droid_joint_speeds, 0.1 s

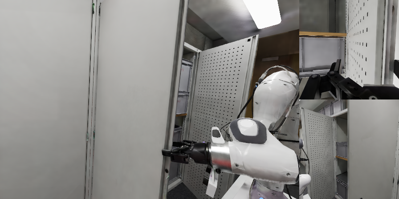R joints 71 -2 14 -130 -93 118 125, 251 571 598, 92 31 -25, -32 95 -1, 88. Camera -48 903 832, 80 -59 -9, -58 -81 9

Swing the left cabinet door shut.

[-0.04, -0.38, -0.10, -0.38, 0.16, 0.02, -0.06, 0.00]
